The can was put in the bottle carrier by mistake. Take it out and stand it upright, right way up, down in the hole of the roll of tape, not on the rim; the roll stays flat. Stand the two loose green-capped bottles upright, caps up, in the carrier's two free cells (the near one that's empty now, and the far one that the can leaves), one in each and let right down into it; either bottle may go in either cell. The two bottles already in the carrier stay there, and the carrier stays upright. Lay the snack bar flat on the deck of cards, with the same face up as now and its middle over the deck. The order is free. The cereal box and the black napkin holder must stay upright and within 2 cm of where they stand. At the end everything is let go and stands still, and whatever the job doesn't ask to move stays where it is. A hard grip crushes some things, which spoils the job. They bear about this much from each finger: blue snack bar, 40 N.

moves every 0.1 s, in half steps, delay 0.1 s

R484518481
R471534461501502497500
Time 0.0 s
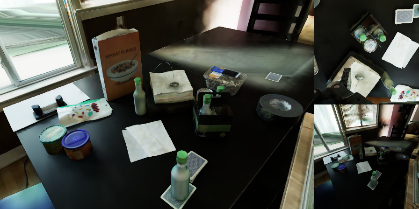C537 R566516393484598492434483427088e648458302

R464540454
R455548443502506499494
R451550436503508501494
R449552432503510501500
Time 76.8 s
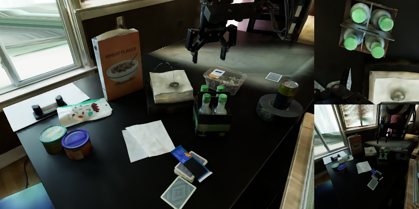C537 R540573398500600500402500480089e617450327

hold
hold
hold
hold
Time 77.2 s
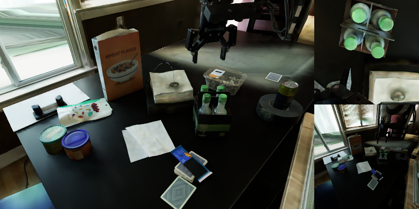C537 R540573398500600500402500480089e617450327

done
